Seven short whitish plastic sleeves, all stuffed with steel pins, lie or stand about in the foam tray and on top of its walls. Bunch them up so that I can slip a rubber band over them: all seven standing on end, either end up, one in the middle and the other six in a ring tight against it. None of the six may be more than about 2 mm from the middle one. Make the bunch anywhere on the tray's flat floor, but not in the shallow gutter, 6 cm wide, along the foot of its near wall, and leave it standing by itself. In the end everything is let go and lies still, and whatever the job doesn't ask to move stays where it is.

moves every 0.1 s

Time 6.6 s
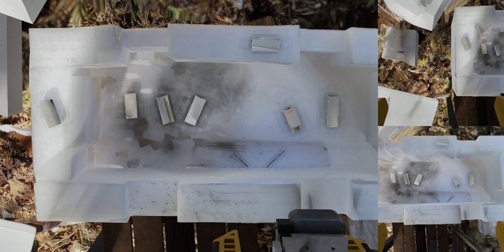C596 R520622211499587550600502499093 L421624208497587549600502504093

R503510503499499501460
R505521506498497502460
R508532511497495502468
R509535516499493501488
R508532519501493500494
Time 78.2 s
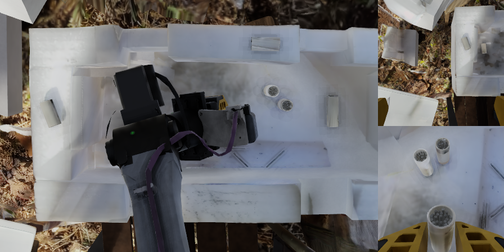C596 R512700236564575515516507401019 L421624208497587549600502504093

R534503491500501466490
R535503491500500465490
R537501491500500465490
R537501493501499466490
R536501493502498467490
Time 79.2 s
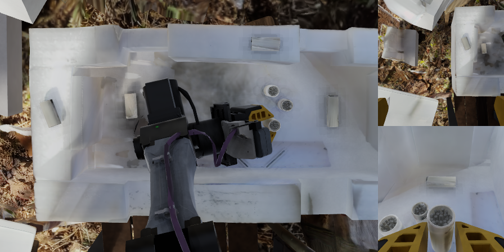C596 R532702233593533518517506402019 L421624208497587549600502504093

R512510500497498490490
R511510498496498491490
R511511497495498492490
R511511497495498492490
R510509497495498492490
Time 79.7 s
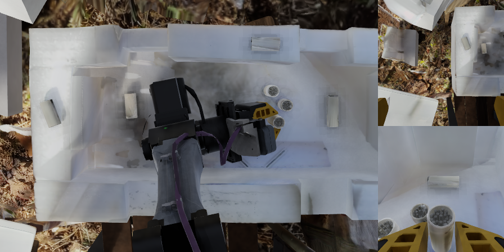C596 R535705234593531519518507402019 L421624208497587549600502504093

R509509497495499492490
R510510496495499492490
R509509495494499492490
R508506495495499492490
R507504495495499492490
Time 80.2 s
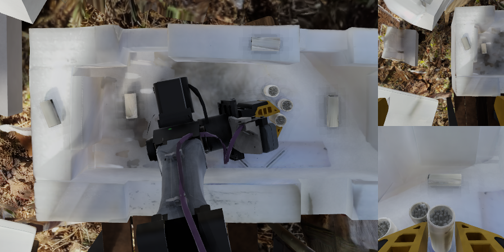C596 R535707235593531520518508402019 L421624208497587549600502504093

R506504494495499492490
R506504494494499492490
R507503493494500492490
R506503494495500493490
R504500496497500495490
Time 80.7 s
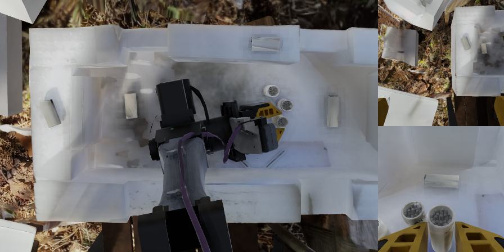C596 R537708233594527519519503402019 L421624208497587549600502504093

R502498498499500497490
R500498500
hold
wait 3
R498505499
R496508499
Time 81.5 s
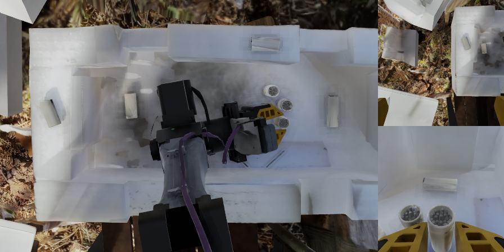C596 R538708233595525519519502402019 L421624208497587549600502504093

R496507499
R497504500
R497501502501500501514
R497501502500499502509
R497501503500499501506
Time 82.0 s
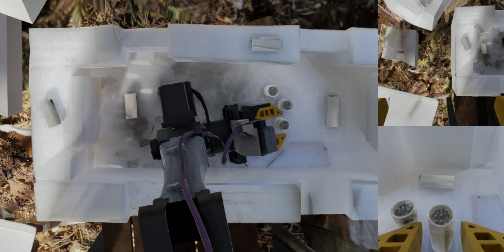C596 R538710232595524518519501402029 L421624208497587549600502504093

R497501502
R497501502
R497500502
R497500502
R495498502
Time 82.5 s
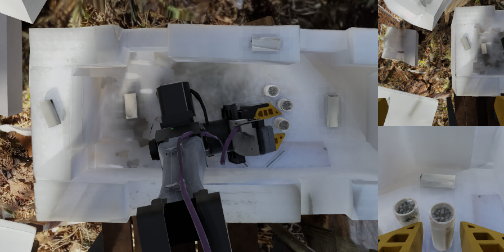C596 R537710232595524519519501402028 L421624208497587549600502504093

R494495502
R492492501
R492491499501501502500
R489487496
R486484496
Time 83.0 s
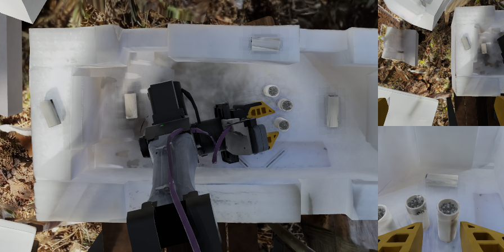C596 R533707233595524520521502402028 L421624208497587549600502504093

R478482504499496506508
R473482511498491510508
R470484517497486515500
R469485525498483518500
R468489528498480519500
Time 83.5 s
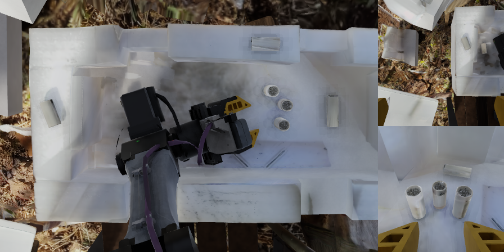C596 R523704236588536532534499406035 L421624208497587549600502504093

R467494527497478519500
R465496523496477518500
R463495523496476518500
R462493522496475518500
R462492520496474517500
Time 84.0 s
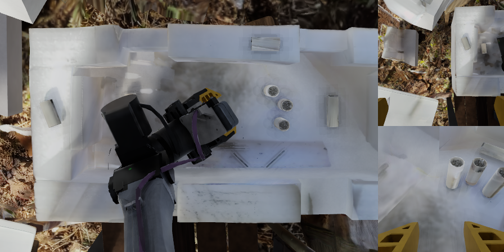C596 R510705241569555547558496419035 L421624208497587549600502504093

R461492518496474517500
R460491517496474516500
R459491515495473516500
R458491512495473515500
R458490509494473514500
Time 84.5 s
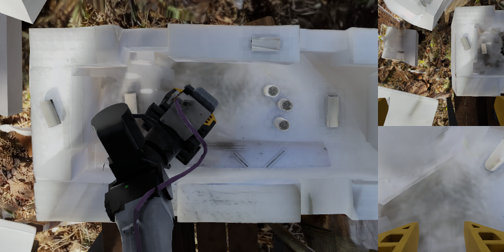C596 R498707242545570555579496439036 L421624208497587549600502504093

R457490506494472513500
R456490503493472513500
R456490500493472512500
R456492497492472511500
R457493494491472510500
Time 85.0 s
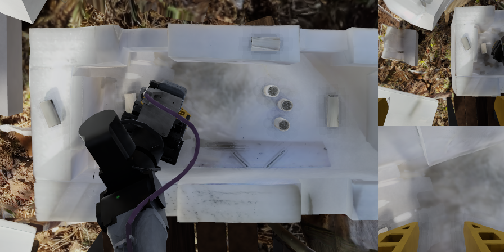C596 R484708240521581554594498467036 L421624208497587549600502504093

R468492496494479508500
R470492498494481508500
R471491502495483508500
R470490504496483508500
R473489506498486507500
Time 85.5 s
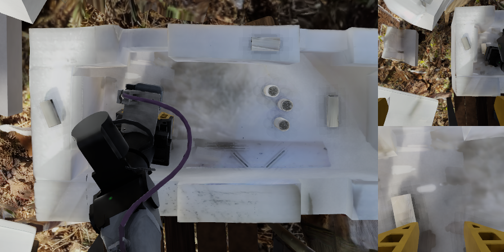C596 R477710236509588547599498486036 L421624208497587549600502504093

R476492505498488507500
R479495505498490506500
R480496506498491506500
R480498506498491505500
R481501504497491505500
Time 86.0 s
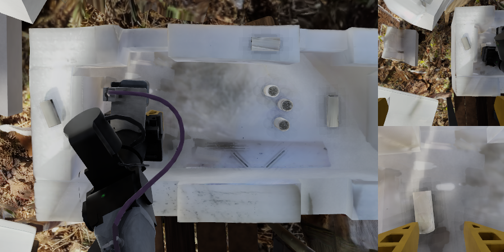C596 R471709236502590544600499497036 L421624208497587549600502504093

R482502503496491505500
R484501503497493505500
R486498504499495505500
R488497504500496505500
R489497504500497505500
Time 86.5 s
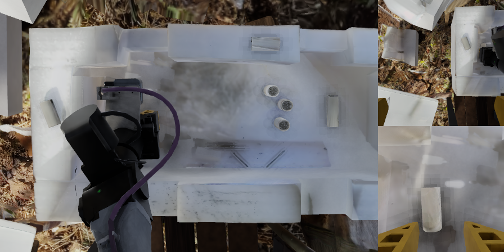C596 R470711236500591541600499502036 L421624208497587549600502504093

R490497505501497505500
R490496505501498505500
R491497505501498505500
R493497505501499504500
R496498504
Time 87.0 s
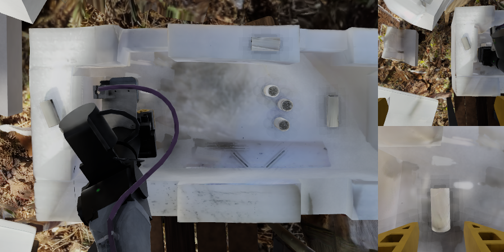C596 R467710236496591540600503504036 L421624208497587549600502504093

R498499503
R500499502
R501499503
R501499503
R501499502
R501499502
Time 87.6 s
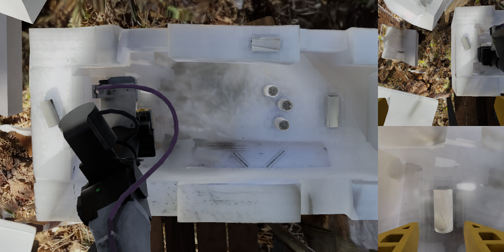C596 R467710236495591540600504504036 L421624208497587549600502504093

hold
hold
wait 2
R502507503
R504515507501501499500
R504519508
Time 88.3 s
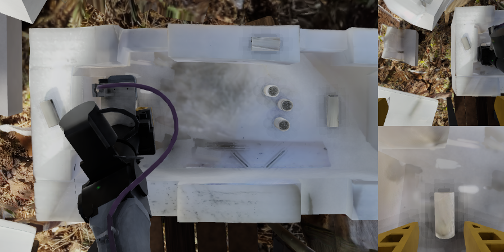C596 R466713237495591540600504504036 L421624208497587549600502504093

R505518509
R504509509
R502501508
R501498507
R501499505
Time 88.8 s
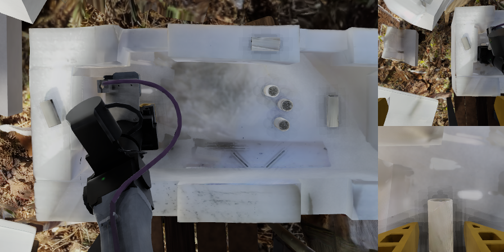C596 R467717238495591541600503504036 L421624208497587549600502504093

R501500504
R502501503
R502501502
R502500502
R502500502500501500476
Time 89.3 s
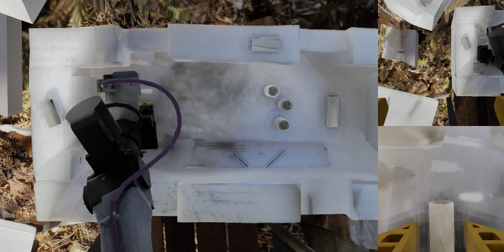C596 R467717239495591541600504504030 L421624208497587549600502504093

R502500502500501500476
R502500502500501500487
R502500501500500500493
R502500500500500500493
R501500500500500500493
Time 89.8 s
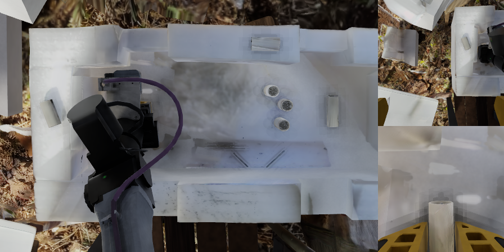C596 R467717239495591542600504504019 L421624208497587549600502504093

R503491497500502500490
R505482494501504499490
R514476487500512499490
R523471480500519500490
R527469481500525500490
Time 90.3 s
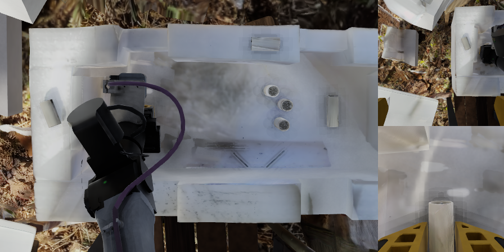C596 R470713238498591542600504495019 L421624208497587549600502504093

R529473484499528500490
R528481489498530499490
R526485490497530499490
R522484495498531499490
R519484497499531499490
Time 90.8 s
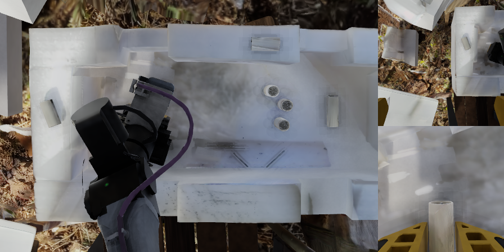C596 R477708237510591539593505464019 L421624208497587549600502504093

R519489495499531498490
R520495491498531497490
R522502487496531497490
R522506486495531496490
R522508486496531496490
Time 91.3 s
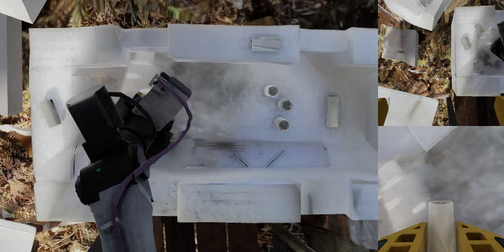C596 R480706240520591535576508435019 L421624208497587549600502504093

R521508487497531496490
R520508486497531496490
R520508486497531495490
R520508484497531495490
R520509482496531495490
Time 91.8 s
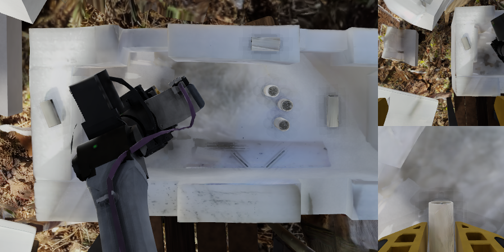C596 R483710241530592527550509414019 L421624208497587549600502504093

R519512481496529494490
R517513481495525494490
R515510481495519494490
R514507482495513494490
R513505484496508494490
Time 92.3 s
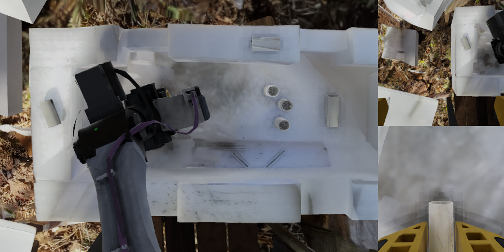C596 R486715239535592519529508405019 L421624208497587549600502504093

R512503486496505494490
R511502486495504494490
R511501486495503494490
R511500487495503494490
R510499487496503494490
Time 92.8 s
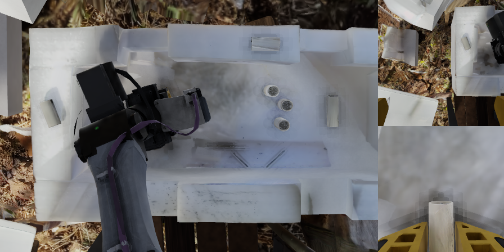C596 R486716239535592518527508404020 L421624208497587549600502504093

R510499488496503494490
R509499488496502495490
R507500489496501496490
R505500491497500498490
R503500494497500499521
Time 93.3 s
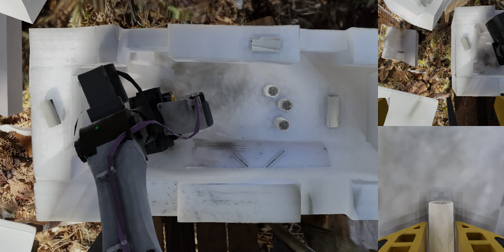C596 R488716237540591515525505403022 L421624208497587549600502504093

R502501496498500499521
R501501497499500500515
hold
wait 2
R500501499498500509500
R499500500497499517500
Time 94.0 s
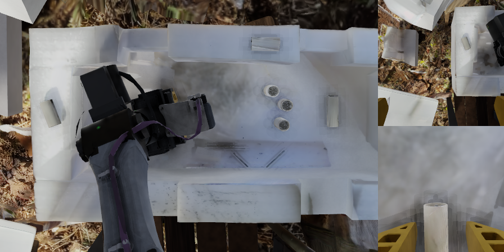C596 R490717235539591512524502403039 L421624208497587549600502504093

R498499501496499524500
R493494506497497529500
R489494507498496531500
R487494507498495533500
R486495506498495533500
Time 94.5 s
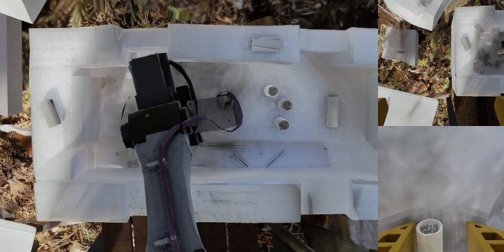C596 R492718234512599501520499402039 L421624208497587549600502504093

R486496506498495533500
R486496506498495532500
R486496506499495532500
R484496506500495525500
R483496505501495517500
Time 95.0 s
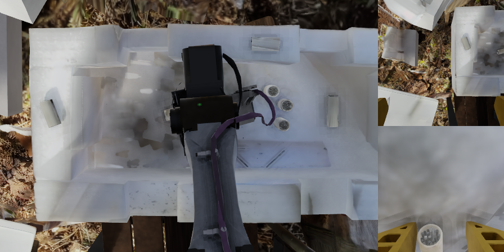C596 R492717235483599497519500402039 L421624208497587549600502504093

R483496506501495511500
R485496506502495508500
R487496506502496507500
R488496505502496507500
R489497505502497505500
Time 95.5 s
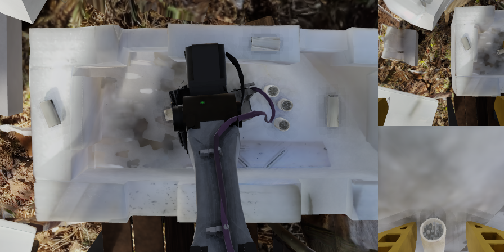C596 R490717235477597496522501402039 L421624208497587549600502504093

R492497504501498504500
R495498502
R497499501
hold
hold
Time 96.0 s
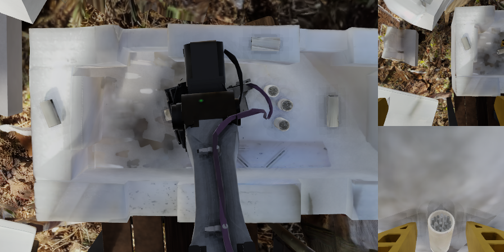C596 R488716236474596496523503403039 L421624208497587549600502504093

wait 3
R499501501
R497502501
R497502501
R498501501
R500500502501501499473
R501500502501501499473
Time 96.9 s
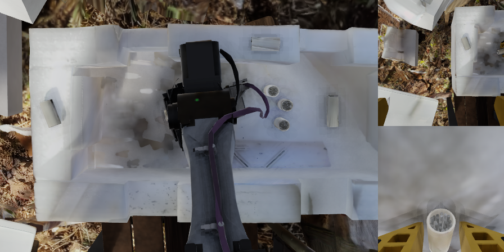C596 R487716235474596496524502403023 L421624208497587549600502504093

R501500502501501499485
R501500502501501499493
R501500502501501499493
R501500501501501499493
R502489502501501497490
R503478502502501496490
R510471502504501488490
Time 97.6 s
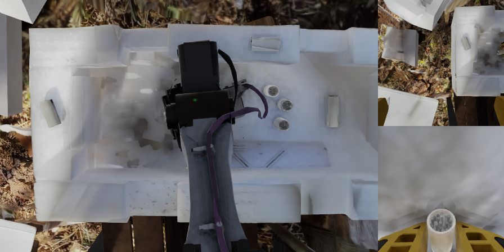C596 R487716235475597495524501403019 L421624208497587549600502504093

R517466502506501481490
R523462504508501476490
R526464503509501473490
R529471499507502471490
R531477497507502470490
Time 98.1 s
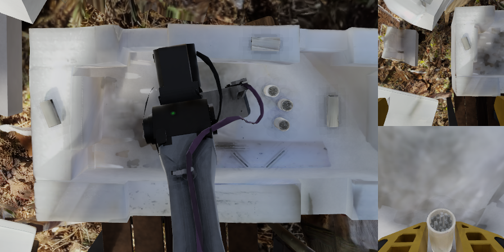C596 R493709238501600504525504403019 L421624208497587549600502504093

R533480495506502469490
R534479496507503469490
R534478499509503469490
R534477499510502469490
R534478501510502468490
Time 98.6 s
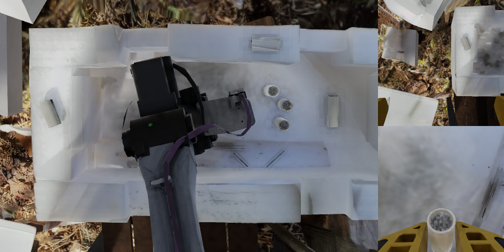C596 R501708235531595507526499403019 L421624208497587549600502504093

R533478504512502468490
R532478507513501468490
R532481505512501468490
R533484505512501468490
R533487505512501467490
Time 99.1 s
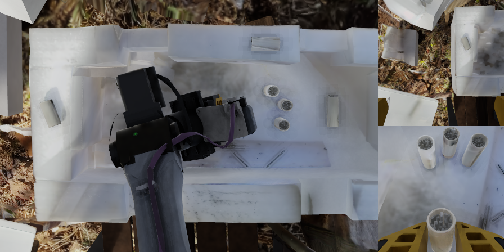C596 R512704237562576518526501404019 L421624208497587549600502504093

R532492502510501466490
R531494501509501466490
R530493501510501466490
R530490502510501466490
R529490502510501468490
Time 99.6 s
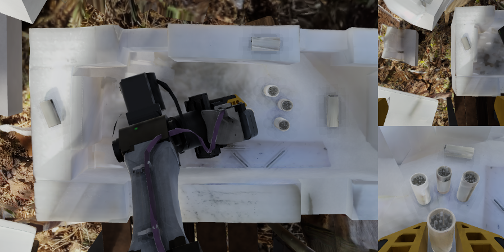C596 R521705237582553522526500403019 L421624208497587549600502504093

R527491501510501470490
R524493502508500476490
R520495502507500482490
R518496502505500487490
R517497501504500490490
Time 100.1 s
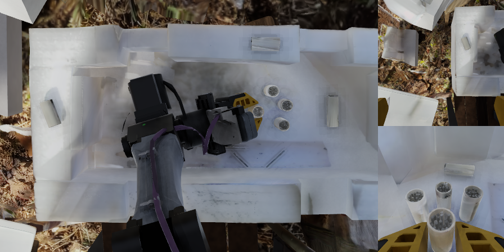C596 R526706238591534525526503403019 L421624208497587549600502504093

R515499500501500491490
R514501499500500492490
R512499499500500492490
R512499498500500492490
R513499498499500492490
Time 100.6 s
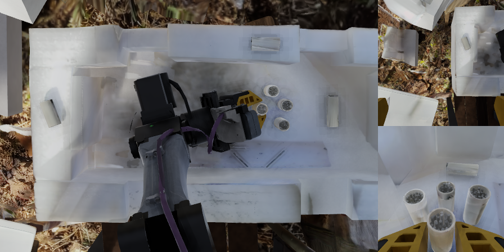C596 R528708239591532526526505404019 L421624208497587549600502504093

R513499497499500493490
R513499497499501493490
R512499497499501493490
R510498497499501493490
R509496497499501493490
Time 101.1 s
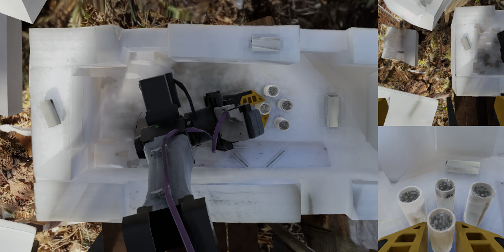C596 R530711239591532526526504404019 L421624208497587549600502504093

R509494497500501493490
R509493498500501493490
R509493498500501493490
R509493497499501493490
R508494497499500494490
